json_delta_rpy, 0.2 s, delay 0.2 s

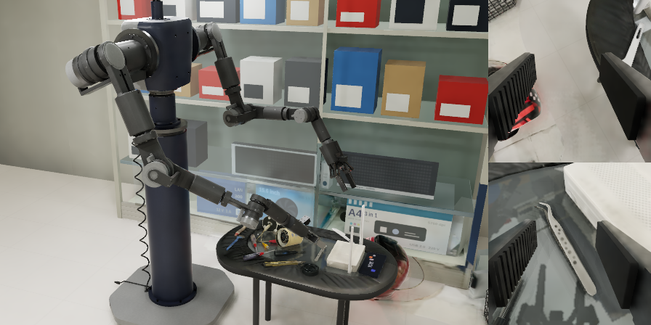R 644 -80 54, 48 57 -67, 80 -60 6, 45. L 702 216 163, 54 -29 -79, -47 -88 0, 49. Camera 953 -1674 947, -33 88 -34, 94 35 0

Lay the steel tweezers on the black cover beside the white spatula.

{"right": {"position": {"x": -1.3, "y": -0.2, "z": -3.9}, "grip": 0.62}, "left": {"grip": 0.67}}
